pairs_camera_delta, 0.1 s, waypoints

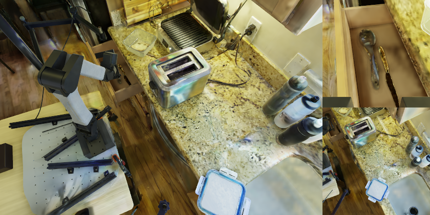R -269 -186 1025, -17 -34 92, 96 -26 8, 17. Camera 826, 0 -46 -89

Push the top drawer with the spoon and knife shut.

position x=-40 y=+21 z=-30 rotation rx=-2.5 ry=-3.7 rz=+1.2 grip=-3
